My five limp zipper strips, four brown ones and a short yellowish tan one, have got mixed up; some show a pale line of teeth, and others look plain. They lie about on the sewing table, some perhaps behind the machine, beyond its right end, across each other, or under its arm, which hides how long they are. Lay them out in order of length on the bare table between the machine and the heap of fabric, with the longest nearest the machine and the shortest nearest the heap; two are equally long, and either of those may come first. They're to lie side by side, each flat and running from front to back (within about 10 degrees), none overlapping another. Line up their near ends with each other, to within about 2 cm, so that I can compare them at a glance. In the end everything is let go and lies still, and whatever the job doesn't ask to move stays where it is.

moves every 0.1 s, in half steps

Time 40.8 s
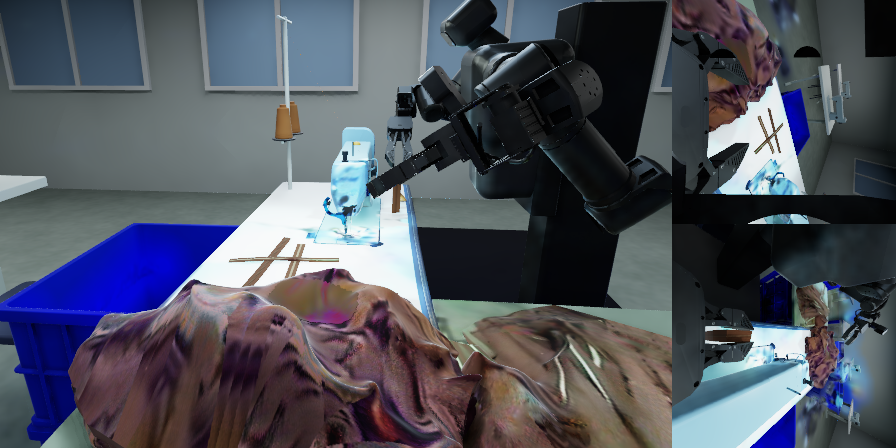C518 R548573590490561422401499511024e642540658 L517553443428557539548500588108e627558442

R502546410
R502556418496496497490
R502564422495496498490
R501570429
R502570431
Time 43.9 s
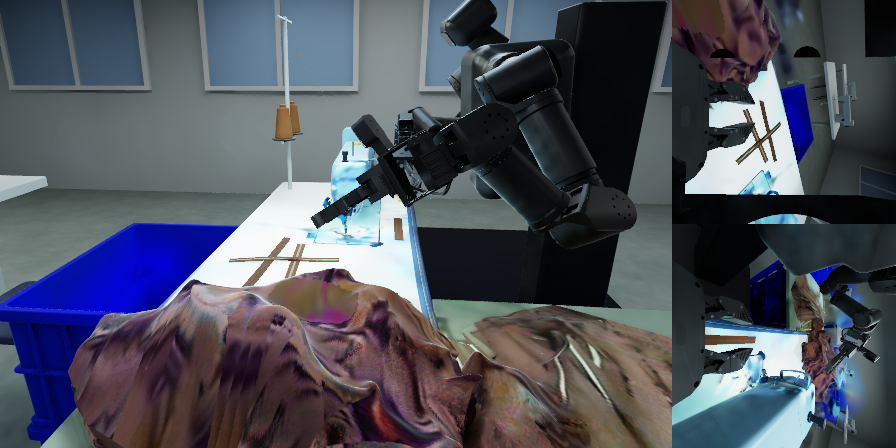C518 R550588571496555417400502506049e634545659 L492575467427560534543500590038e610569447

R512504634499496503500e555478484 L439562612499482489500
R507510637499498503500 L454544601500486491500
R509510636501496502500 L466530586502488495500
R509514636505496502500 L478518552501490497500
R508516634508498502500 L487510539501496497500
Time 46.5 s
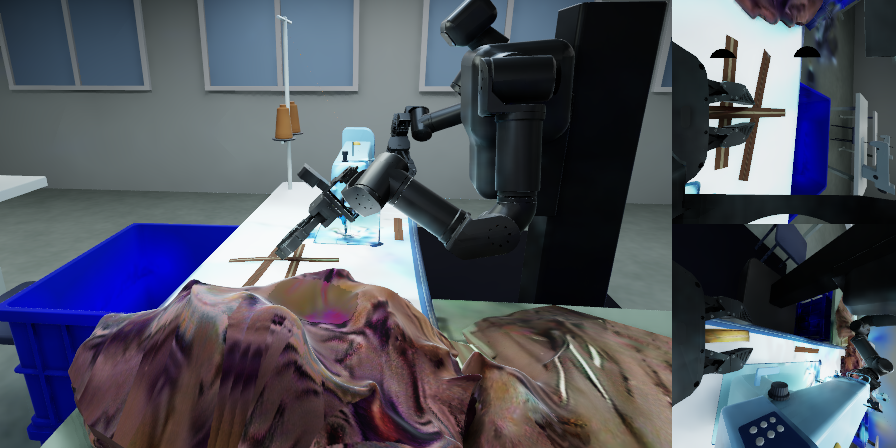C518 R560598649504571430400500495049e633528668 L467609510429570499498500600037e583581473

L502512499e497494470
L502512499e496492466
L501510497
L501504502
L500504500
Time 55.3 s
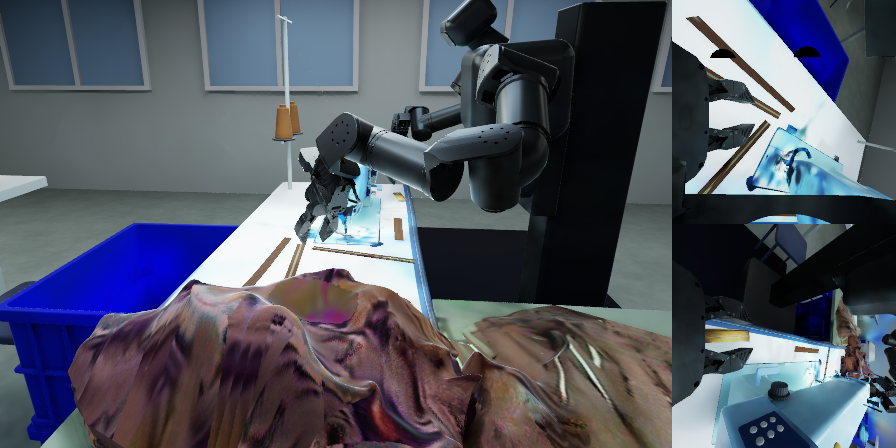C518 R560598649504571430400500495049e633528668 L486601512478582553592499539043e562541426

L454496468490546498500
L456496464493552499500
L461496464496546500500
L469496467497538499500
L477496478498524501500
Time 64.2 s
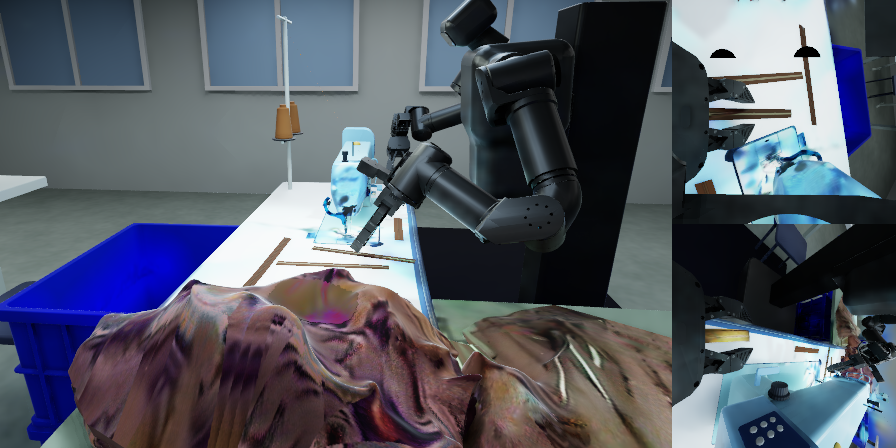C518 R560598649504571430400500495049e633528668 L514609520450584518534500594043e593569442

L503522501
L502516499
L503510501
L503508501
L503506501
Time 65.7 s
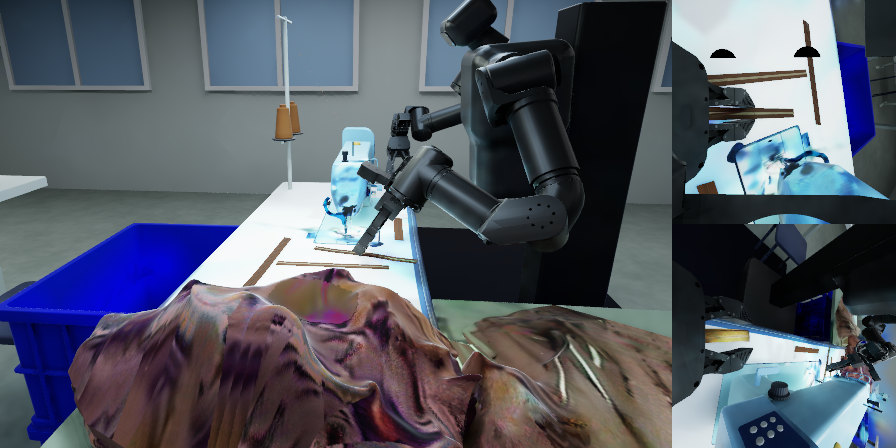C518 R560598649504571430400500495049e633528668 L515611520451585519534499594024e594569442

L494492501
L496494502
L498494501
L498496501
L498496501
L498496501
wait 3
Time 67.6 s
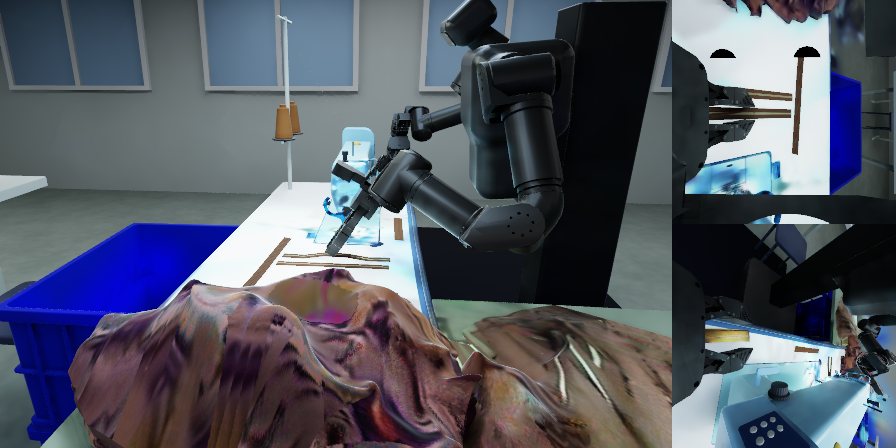C518 R560598649504571430400500495049e633528668 L498610514445584506510500599029e588574450

L500500500500500500511
L501500502500500500505
hold
hold
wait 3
L500488500500500500507
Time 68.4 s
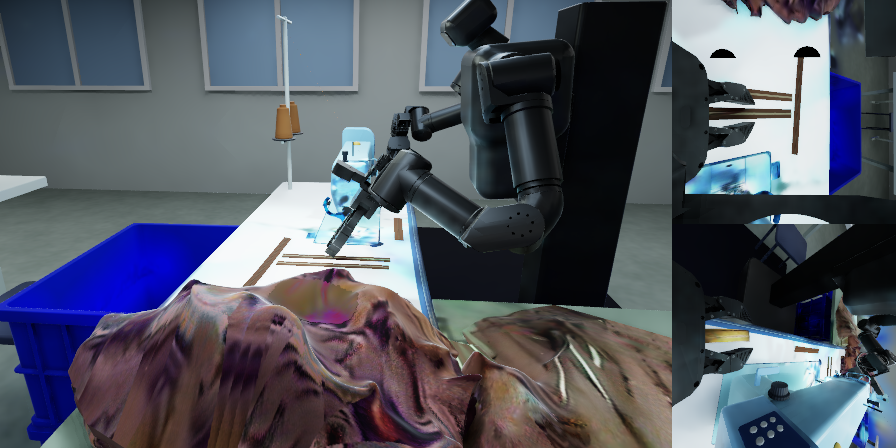C518 R560598649504571430400500495049e633528668 L498609514446584506510500600037e587573450

L500476500500500500507
L486456491502506504505
L478446484501512506500
L463462470500518509500
L461484464502524508500e481454438
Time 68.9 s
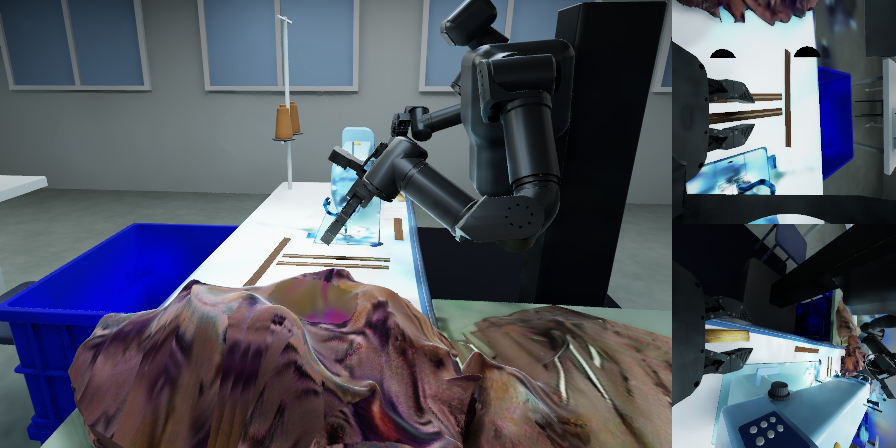C518 R560598649504571430400500495049e633528668 L494601512444582515522498597043e582569444

L457498453502524508500e490452438
L457502453502524508500
L462506454500526504500
L461504457498528501500
L460502458499530498500
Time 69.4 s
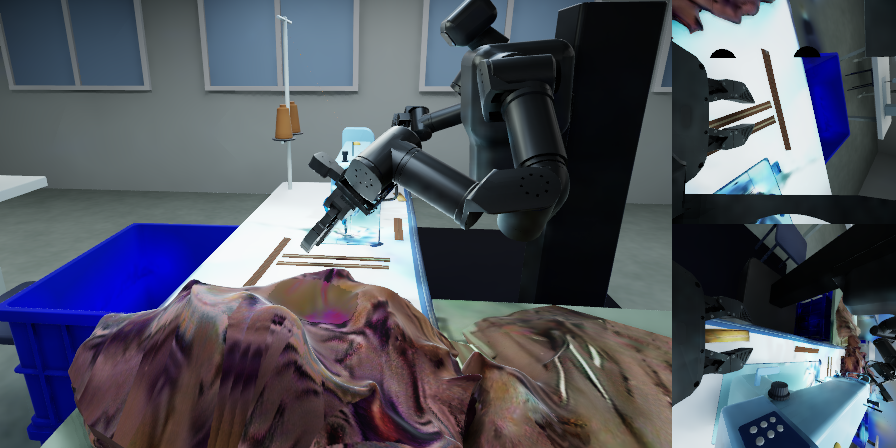C518 R560598649504571430400500495049e633528668 L484602502447579531548497588043e578556431

L456500460496532497500
L457500462493534495500
L457498466492536493500
L457496466492536493500
L458498468490536494500
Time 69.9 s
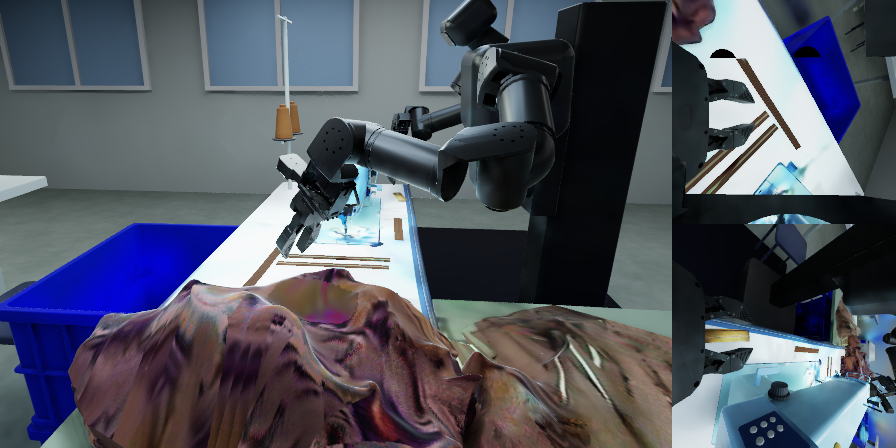C518 R560598649504571430400500495049e633528668 L475602494465584542575498567043e565540424

L458498468487536493500
L458496468489538492500
L454496465488544495500
L454498461484548495500
L454498461482548496500
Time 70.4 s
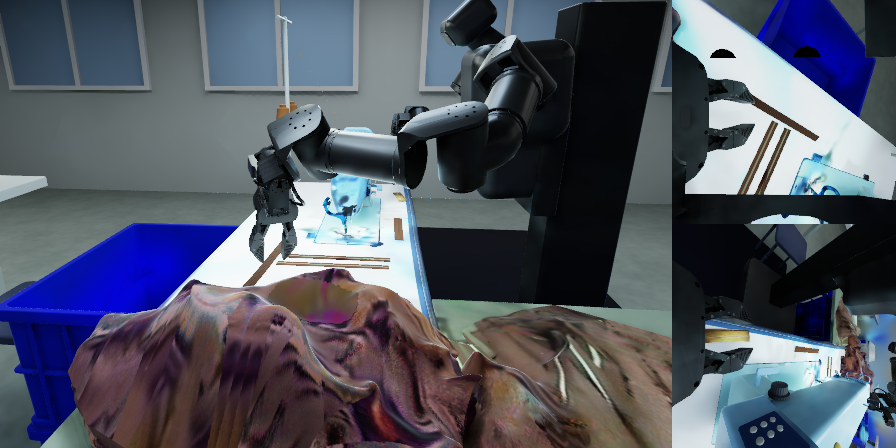C518 R560598649504571430400500495049e633528668 L465602486488591541595499530043e550534430

L454494461483548498500
L459494461483546498500
L460494463484544499500
L467494468487536500500
L473494471488528502500
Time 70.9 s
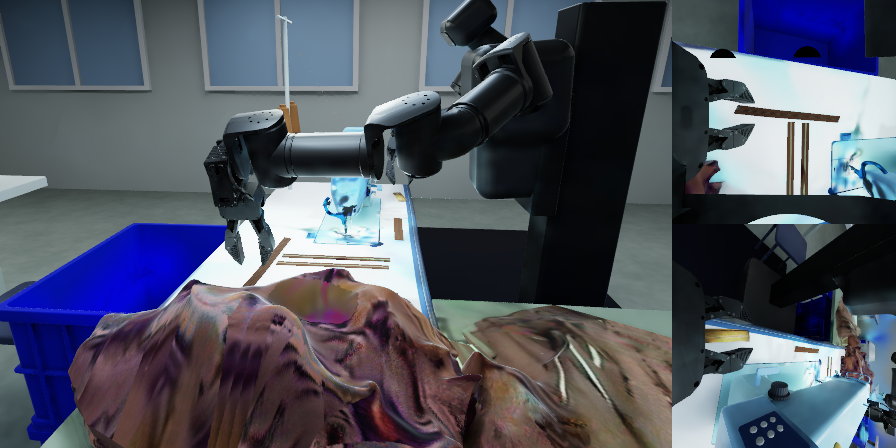C518 R560598649504571430400500495049e633528668 L456601478504596529599500489043e536531442

L483496480492518502500
L489496488496510500500
L494498489
L495498496
L499498498
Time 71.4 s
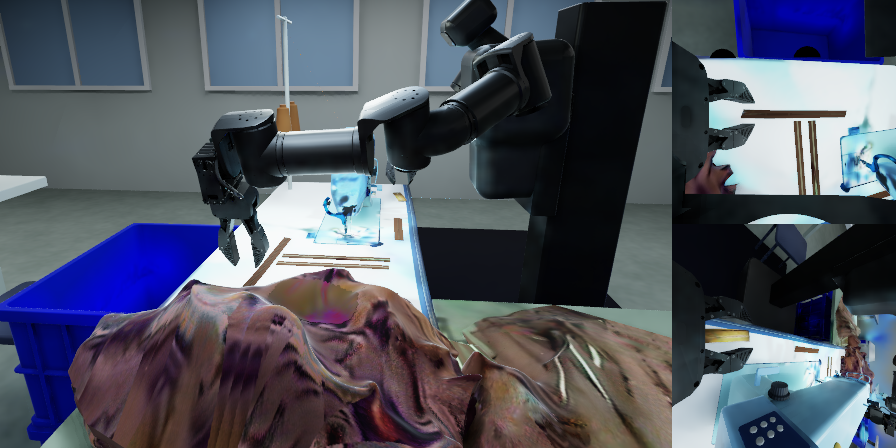C518 R560598649504571430400500495049e633528668 L454601476505596526598499482043e532529447

hold
hold
hold
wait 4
L501512502
L503522505
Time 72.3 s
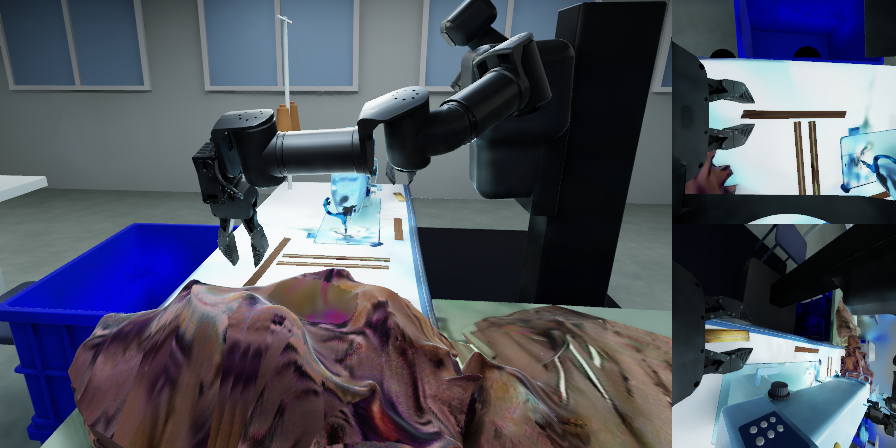C518 R560598649504571430400500495049e633528668 L454601476505597526598500482043e532530447

L507542510
L509556513
L507550510
L505538504
L503524501
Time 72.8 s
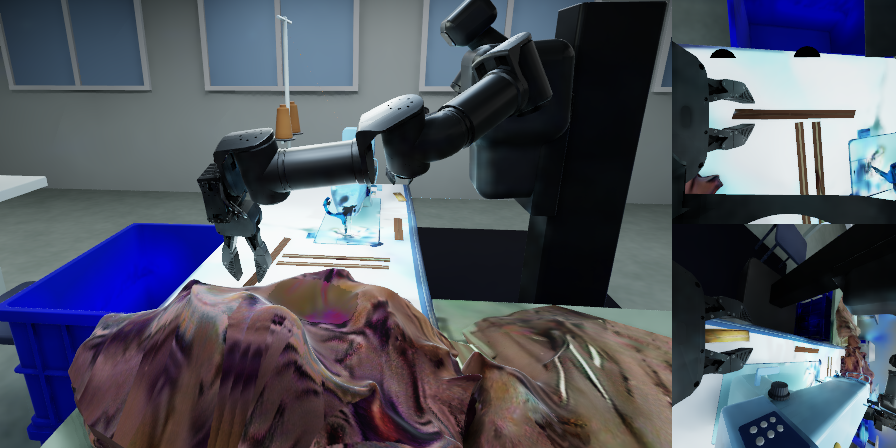C518 R560598649504571430400500495049e633528668 L455611478505597526598500482043e532533449

L504518500
L503514501
L501512502
L501508502
L501504502
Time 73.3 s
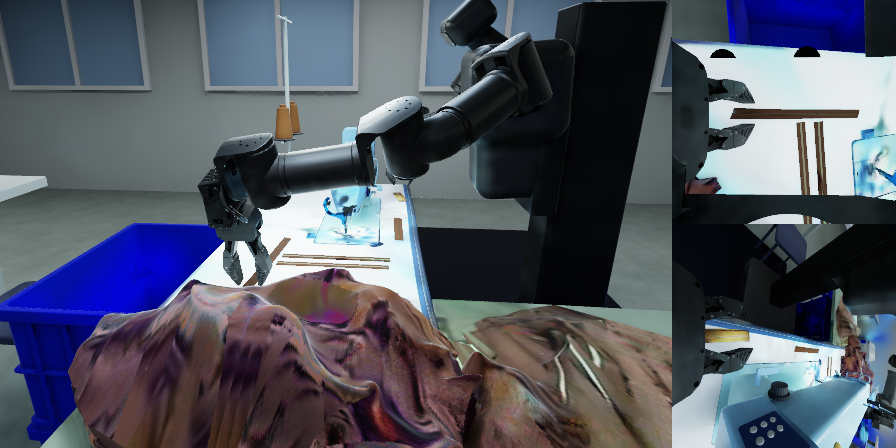C518 R560598649504571430400500495049e633528668 L455613478505597526598499482043e532534450

L501502502500500500468
L501502502500500500468
L503504501500500500476
L502506499500500500489
L502506499500500500489
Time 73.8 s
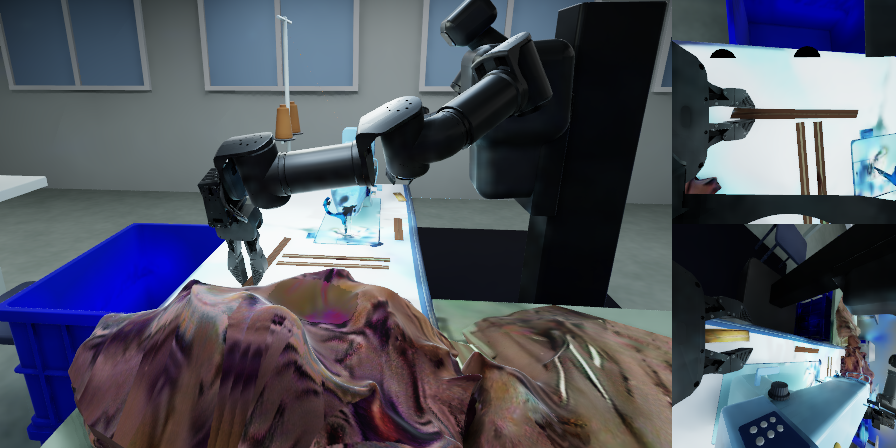C518 R560598649504571430400500495049e633528668 L455613478505596526598500482023e532534450

L502504499500500500489
L502496499
L502488499
L501490502
L499494503
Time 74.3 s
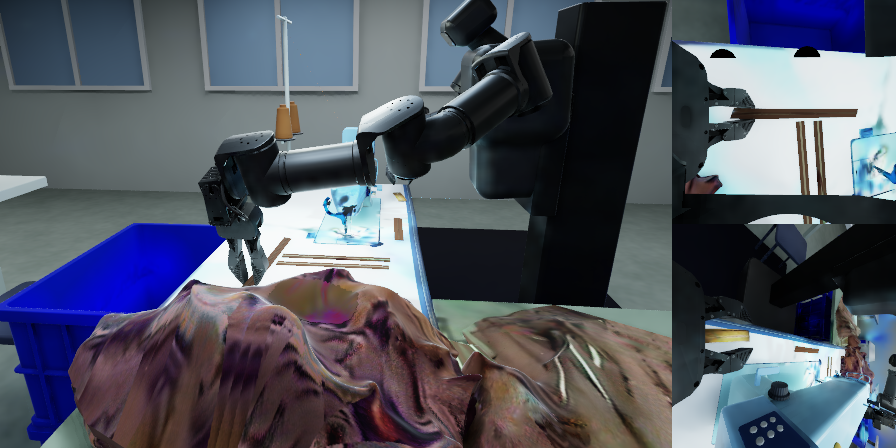C518 R560598649504571430400500495049e633528668 L456612478505597525598500482023e532533449

L499496503
L498496501
L498496501
L498496501
L498496501
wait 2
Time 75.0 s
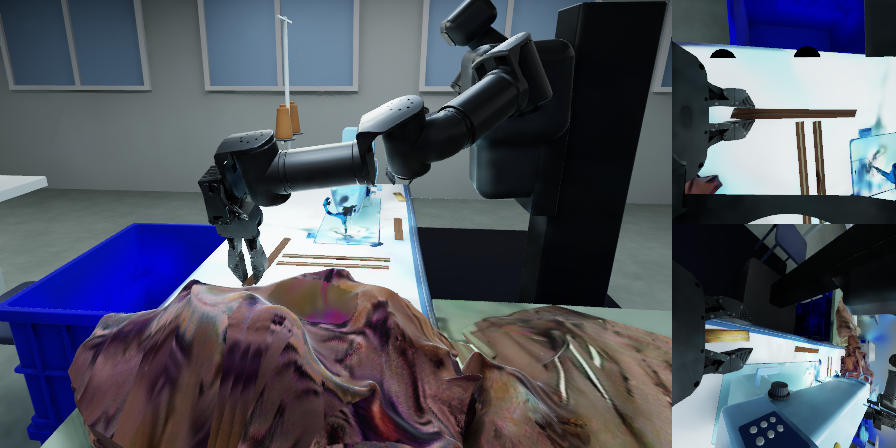C518 R560598649504571430400500495049e633528668 L455611478505597526598500482023e532533449

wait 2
L501486502
L500472504503500501490
L499442514513498500490
L500422521520496496490
L495410521525496496490
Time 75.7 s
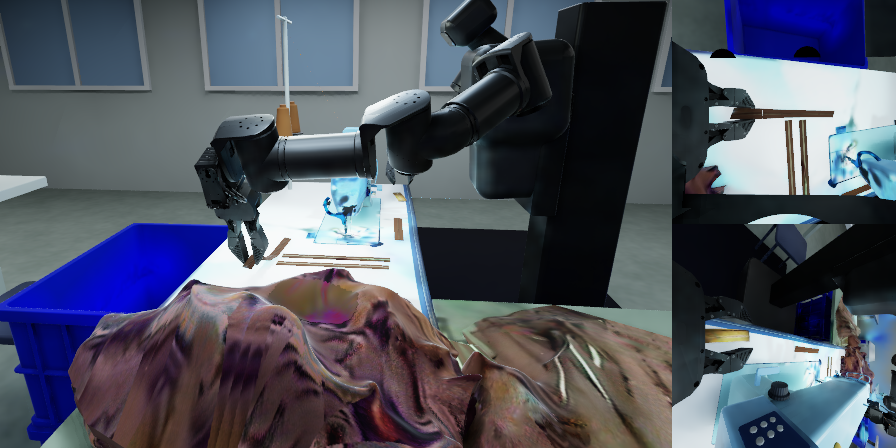C518 R560598649504571430400500495049e633528668 L456598481507593537599499484023e533530446

L496408522526496498490
L495406521526494498490
L496406522526496498490
L497406524526496498490
L496408522526492498490
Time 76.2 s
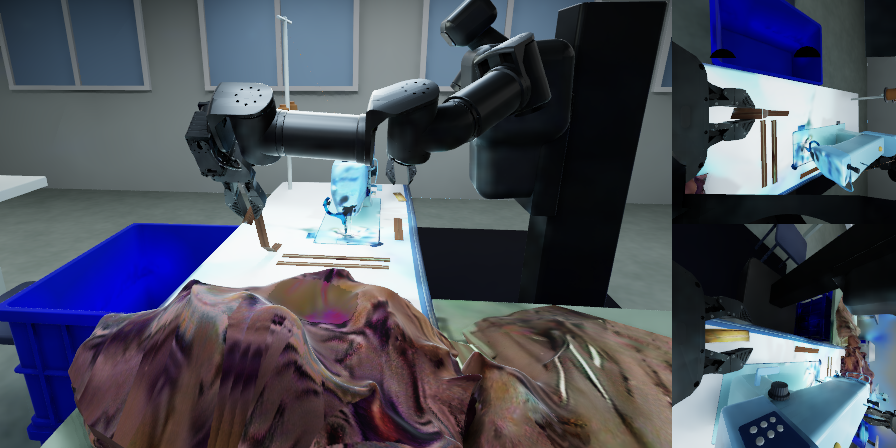C518 R560598649504571430400500495049e633528668 L456574488508581559599499488023e534526443

L495410525527484499490
L494412528528478501490
L496430527526468502490
L494444528523460501490
L498464526519454501490
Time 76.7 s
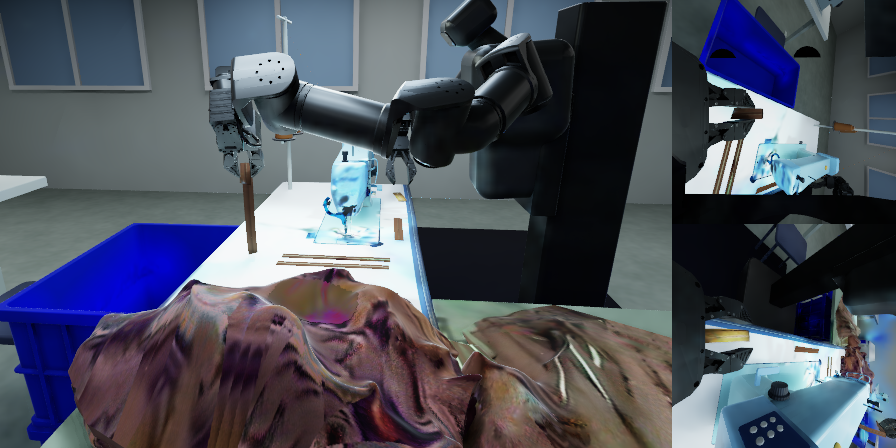C518 R560598649504571430400500495049e633528668 L452554495485563576598500519023e543525432

L498478526515450503490
L501488522511452503490
L501490524509454504490
L502494529509456504490
L503498532507460505490
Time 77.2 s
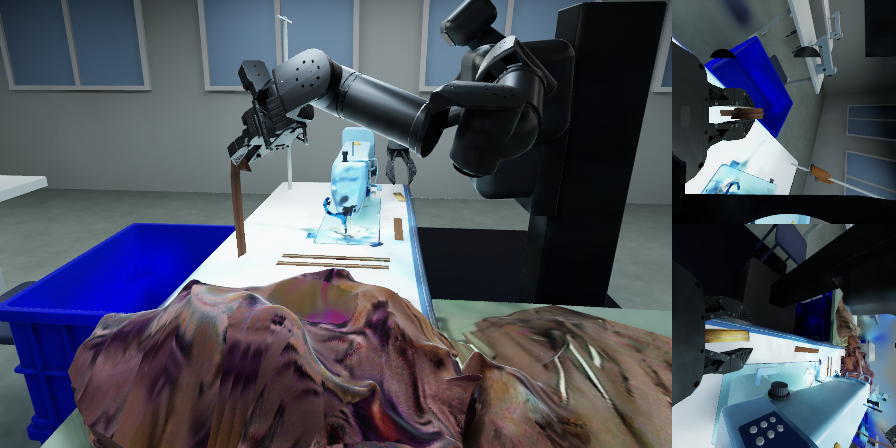C518 R560598649504571430400500495049e633528668 L449549501448553567579500561023e556528423

L503500539505462504490
L501502545502464504490e497550520
L500502555501466502490e481564537
L499498557503466501490
L498498560501468502490
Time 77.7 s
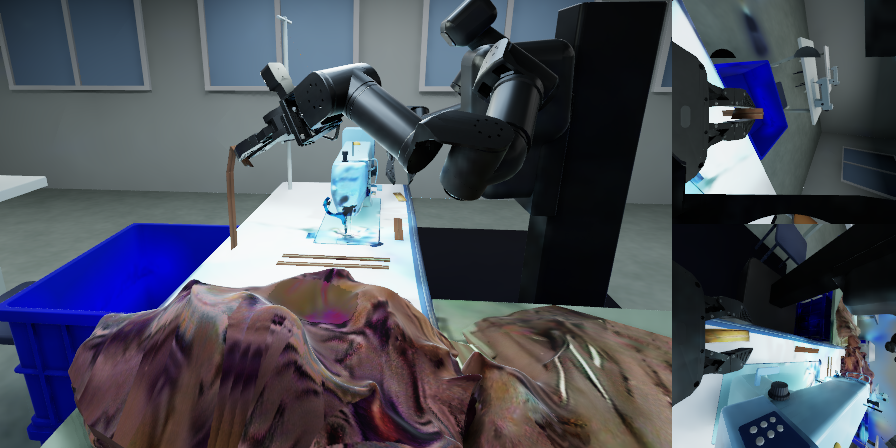C518 R560598649504571430400500495049e633528668 L447549512426550545552500585023e553540431

L496500565501468502490
L496500573501468502490
L496502577502466499490
L503504573502468499490e460556612
L510508570501470497490e471550611
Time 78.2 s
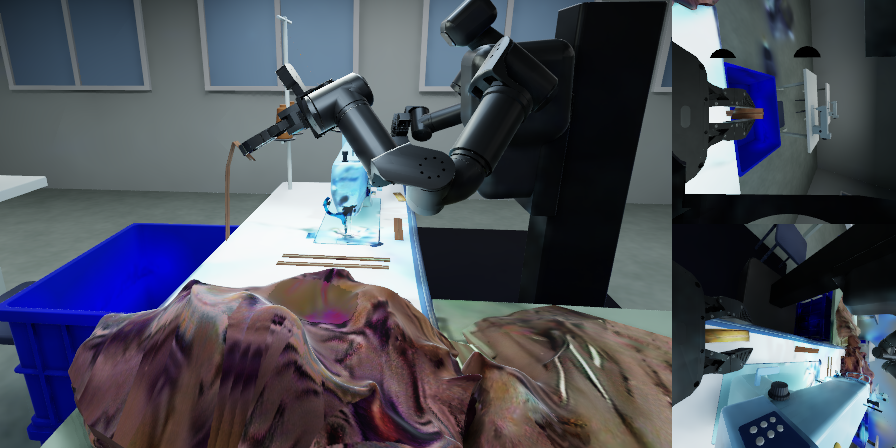C518 R560598649504571430400500495049e633528668 L446549528415550518521500598022e544554453

L535520545499480494490
L557530526498490492490
L572538503498494492490
L585546498499500489490
L583552490499502489490
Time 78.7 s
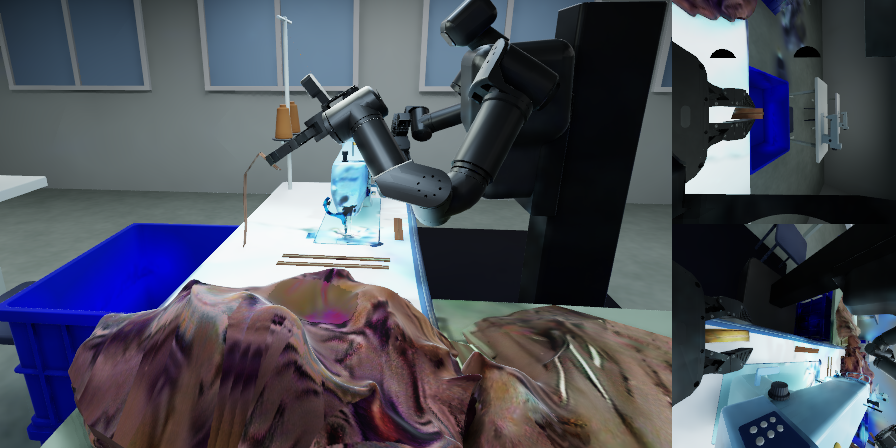C518 R560598649504571430400500495049e633528668 L462557531418556511513500599022e548562459

L577556491499502489490
L577562491499500489490
L574564490499500489490
L574566490498500488490e555510462
L576566489498500488490e552506461
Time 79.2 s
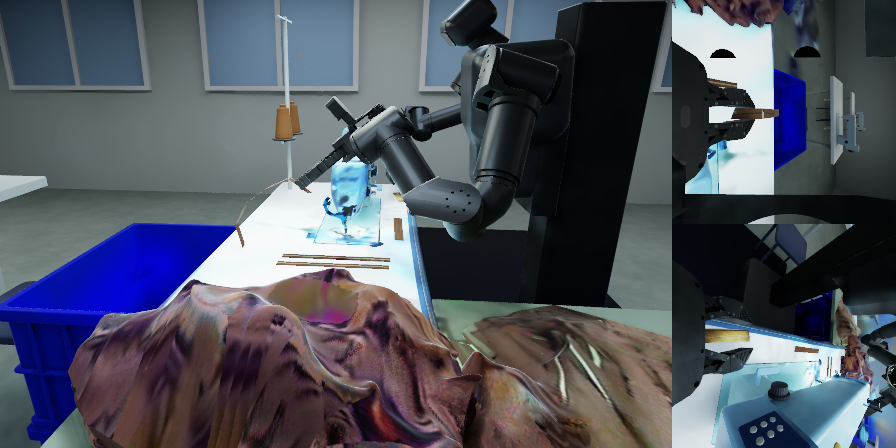C518 R560598649504571430400500495049e633528668 L480572529424564510513499599022e562567452

L577566491496502488490
L578566493498502488490
L578566493498500488490
L578568493498500488490
L579566494500502487490
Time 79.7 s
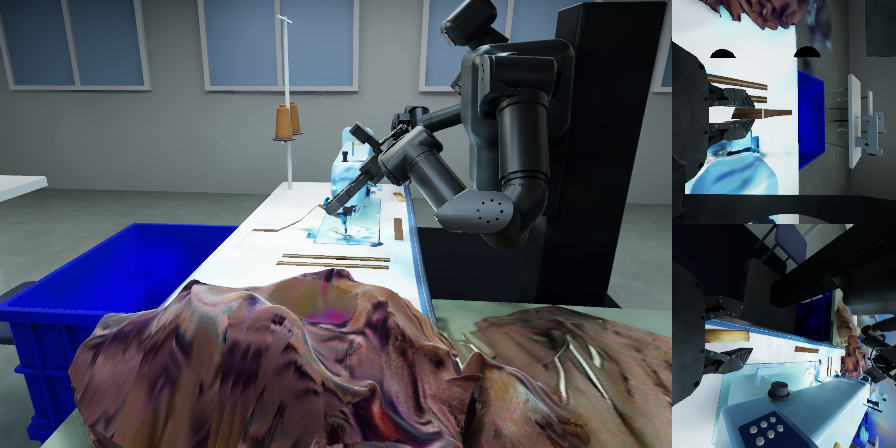C518 R560598649504571430400500495049e633528668 L499588526430571509513500599022e578569445

L579566492500502487490
L579566492498500488490
L582568493498500488490
L576560494499502489490
L570552492499502489490e569492493
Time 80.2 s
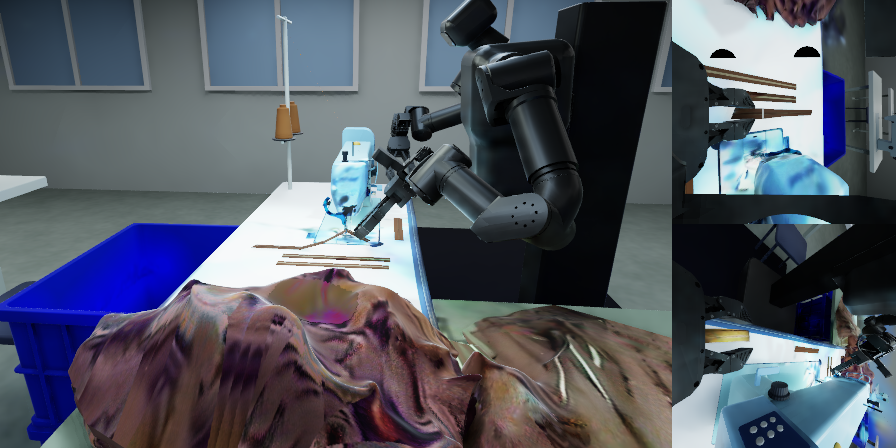C518 R560598649504571430400500495049e633528668 L516603524436577509513500599022e593567440

L558540494498500492490e565494499
L552532495
L542522498
L539520497
L522508499501502497514
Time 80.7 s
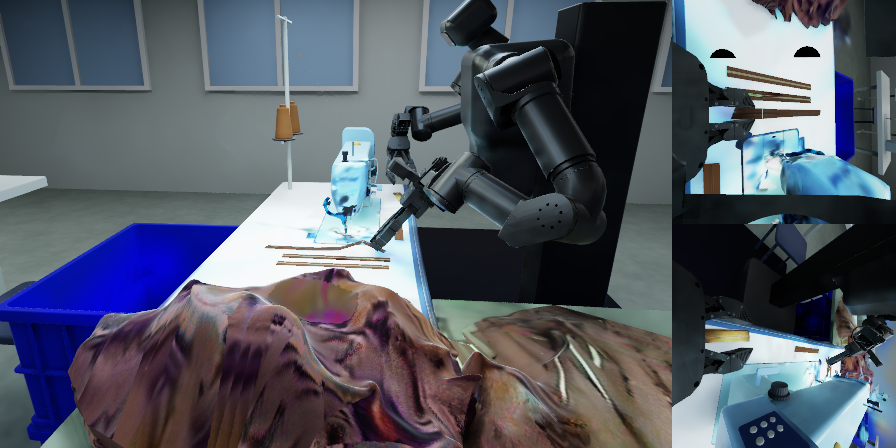C518 R560598649504571430400500495049e633528668 L526609523438578508513500599023e604564438

L513504502501502497514e519500506
L504500500500500500511e516504509
L504500498500500500505
hold
hold
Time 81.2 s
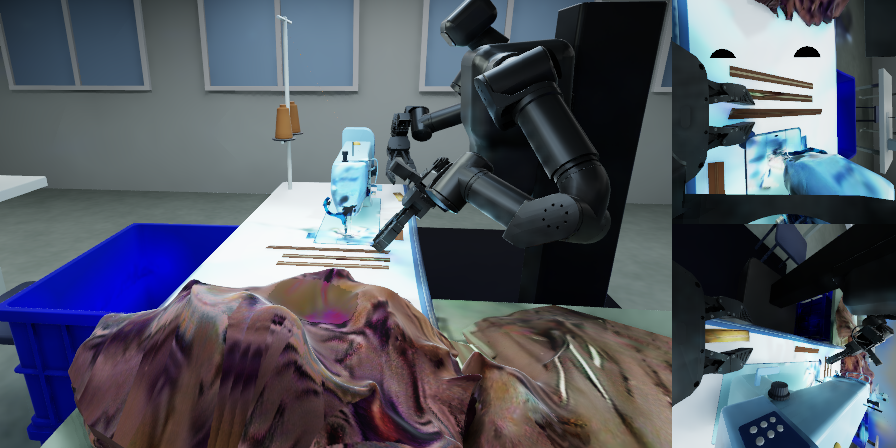C518 R560598649504571430400500495049e633528668 L527609523439578509514500599035e605564438

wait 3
L500486500500500500509
L500472500500500500509
L498454505501508502507
L499446512501516502500
L498464517503532505500e474476468
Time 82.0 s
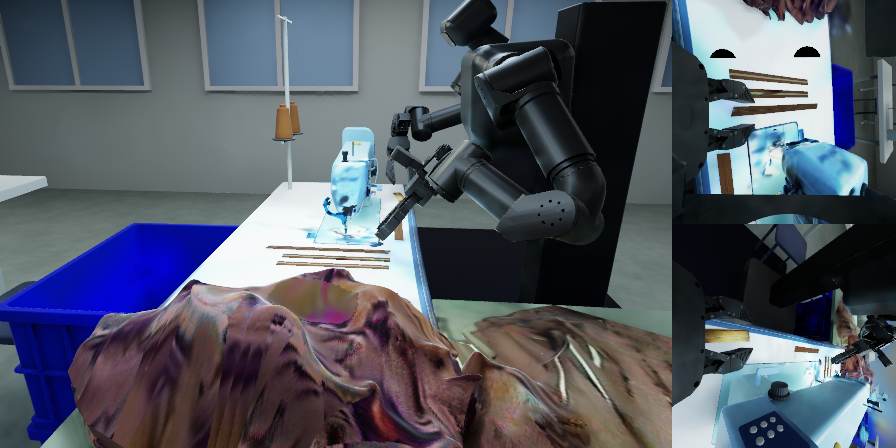C518 R560598649504571430400500495049e633528668 L529601525440579516524499597043e601562436

L500486525504546507500e471454450
L509502525503558505500
L512504532506566506500
L514502526502566508500
L521502527501566506500
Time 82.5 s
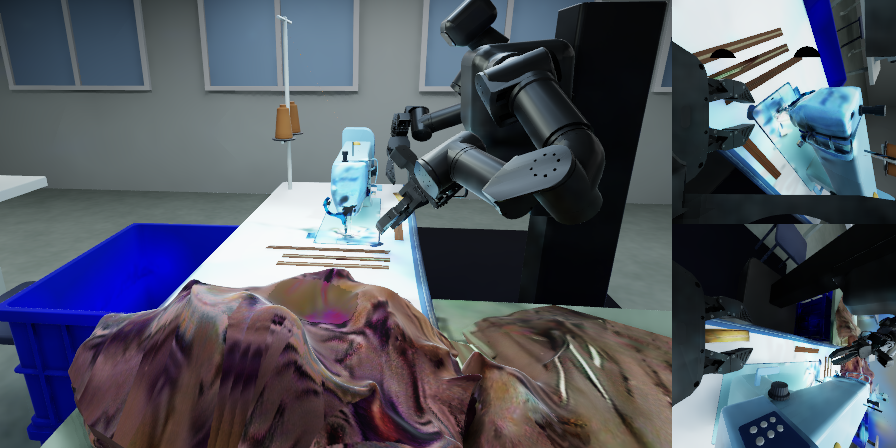C518 R560598649504571430400500495049e633528668 L534601535457574551574496568043e589547422

L522498529501566506500
L527496529501566506500
L527494533503564505500
L526494536502562504500
L521494534502554504500
